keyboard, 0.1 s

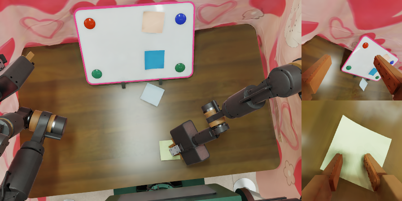R 88 1115 5, -45 86 -22, -45 -1 89, 26. L -351 760 244, 11 65 75, 82 -49 30, 53. Camera 1132, 0 98 17, 100 0 0

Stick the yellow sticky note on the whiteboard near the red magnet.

R> d1 r1 s1 L> x1
